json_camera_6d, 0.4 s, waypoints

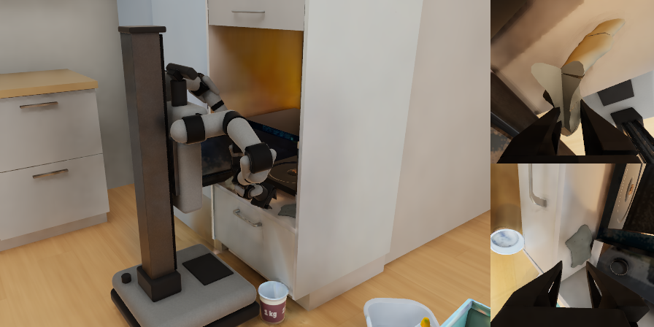R 111 162 1789, 50 44 75, 44 -87 22, 41. L -32 85 2072, 2 92 40, 14 39 -91, 26. Camera 840, 0 -94 -34
{"right": {"position": [0.111, 0.162, 1.789], "rotation": [-0.744, -0.221, 0.631, 0.443, -0.870, 0.217], "gripper": 0.041}, "left": {"position": [-0.032, 0.085, 2.072], "rotation": [0.990, -0.071, 0.119, 0.138, 0.392, -0.910], "gripper": 0.026}}

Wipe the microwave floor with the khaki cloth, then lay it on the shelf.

{"right": {"position": [0.110, 0.162, 1.790], "rotation": [-0.744, -0.221, 0.630, 0.442, -0.870, 0.217], "gripper": 0.042}, "left": {"position": [-0.002, 0.053, 2.071], "rotation": [0.981, -0.044, -0.187, -0.144, 0.475, -0.868], "gripper": 0.000}}
